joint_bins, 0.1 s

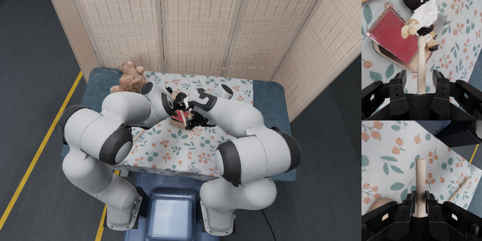R joints 9 -8 3 -150 41 130 97, 367 -80 177, -17 47 -86, -30 81 51, 15. L joints -25 2 -5 -142 -56 158 -44, 461 -23 177, 17 -45 -88, 31 -82 48, 45. Camera -153 -41 1196, 48 1 -88, 4 -100 1

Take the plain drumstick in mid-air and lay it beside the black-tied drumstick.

128 128 128 128 128 128 128 0 128 128 128 128 128 128 128 134
